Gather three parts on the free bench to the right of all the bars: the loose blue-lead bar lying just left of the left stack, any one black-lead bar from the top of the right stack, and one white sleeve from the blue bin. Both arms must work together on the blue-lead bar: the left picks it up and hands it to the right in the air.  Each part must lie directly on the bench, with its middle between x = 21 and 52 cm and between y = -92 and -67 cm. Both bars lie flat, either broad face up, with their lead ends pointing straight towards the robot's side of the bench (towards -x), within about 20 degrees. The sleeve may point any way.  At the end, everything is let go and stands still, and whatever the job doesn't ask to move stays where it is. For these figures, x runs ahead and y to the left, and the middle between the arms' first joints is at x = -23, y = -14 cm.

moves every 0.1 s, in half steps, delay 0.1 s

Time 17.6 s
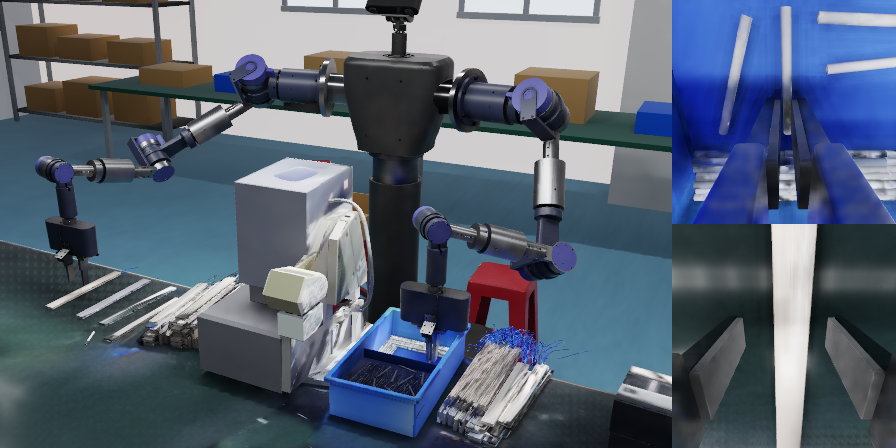C520 R326708718501600501411500546045e372650788 L562719624500600499410500543006e638669653

R545392481 L500422500
R535420484 L499414497
R521448489 L499414497
R510476495 L497436498e468490487
R502492497 L496458500e474494496
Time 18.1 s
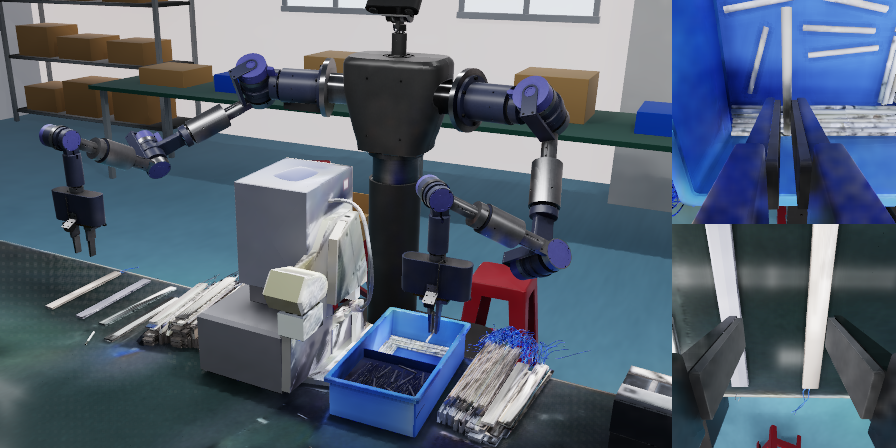C520 R334690715500600500411500546045e370646784 L562699623499600499410500543006e633665648

L497480501
L501492498
hold
hold
hold
R514488497498500496477 L497482501502500501496
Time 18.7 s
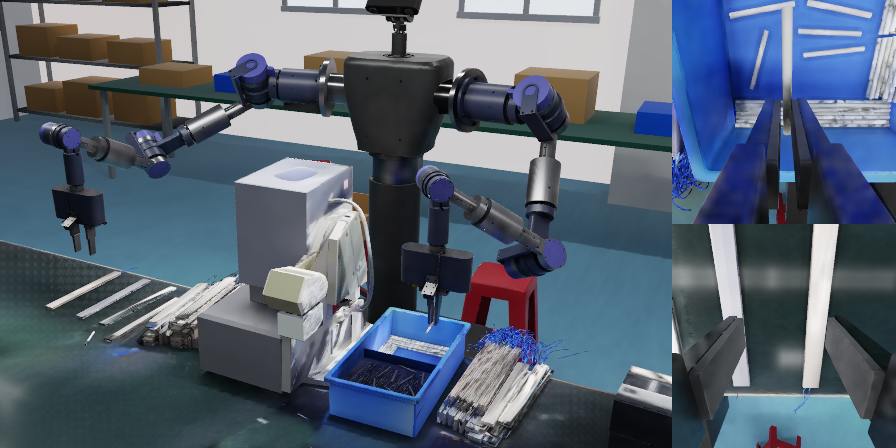C520 R334690715500600500411500546045e370646783 L562696623500600499410500543006e629664647

R527474491496500491477 L497464501502500504496
R551450482492500483492 L494426499505502508496
R572432474488500478500 L492396498505502510496
R588416467485500474500 L484374499506502513496
R596408465483500471500 L480364502506504513496
